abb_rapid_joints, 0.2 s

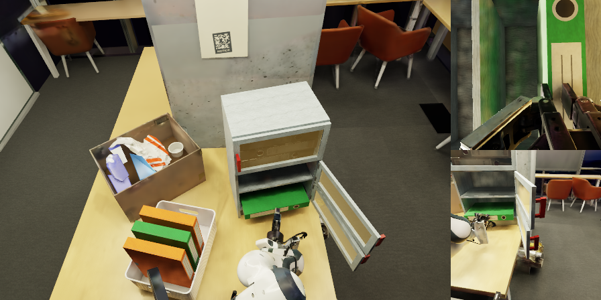R joints 45 54 -30 -111 -146 117 100, 746 108 123, 99 -11 2, 2 1 -100, 18. Camera 5 207 1389, 66 10 -74, 7 -99 -7
MoveAbsJ [45.0,54.1,-29.6,-111.4,-145.6,117.1,100.0], vmax, fine, tool0;
g_MoveTo 18.2;

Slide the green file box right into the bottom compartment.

MoveAbsJ [41.5,59.5,-28.7,-100.9,-143.4,122.2,96.0], vmax, fine, tool0;
g_MoveTo 17.9;
